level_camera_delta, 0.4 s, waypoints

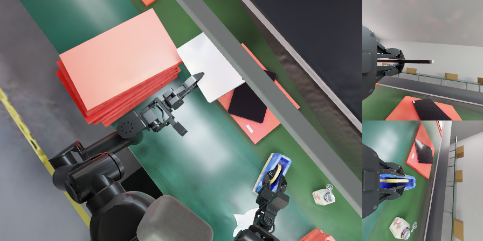R 394 1280 39, 43 54 72, 86 0 -51, 33. L 79 1097 397, 77 -18 61, 21 98 3, 10. Camera 1395, 0 98 20, 100 0 0

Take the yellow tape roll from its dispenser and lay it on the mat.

R498512502499501500467 L448494509495486508490
